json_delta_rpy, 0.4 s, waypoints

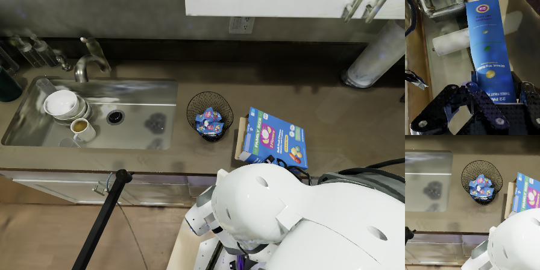R 376 98 94, 83 -55 -10, 9 31 -95, 49. Camera 41 236 813, 45 14 -88, 29 -96 0

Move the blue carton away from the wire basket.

{"arm": {"position": {"x": -23.9, "y": -48.8, "z": -18.5}, "rotation": {"roll": -12.8, "pitch": -1.1, "yaw": -8.0}}}
